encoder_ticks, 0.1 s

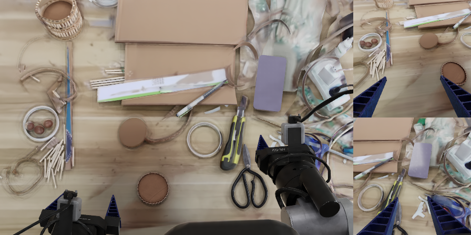R joints 16 -8 7 -135 -7 63 -86, 354 -209 111, 74 8 -67, 6 -100 -6, 59. L joints 50 17 -12 -140 12 29 93, 237 216 104, 79 -13 -60, -15 -99 2, 103. Camera 133 25 1136, 26 -1 -97, -4 -100 0
2227,1954,2133,515,1970,2763,1071,59,2614,2246,1912,454,2180,2373,3110,103

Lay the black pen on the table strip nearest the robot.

2072,1985,2143,564,2039,2946,1154,27,2614,2246,1912,454,2180,2373,3110,103
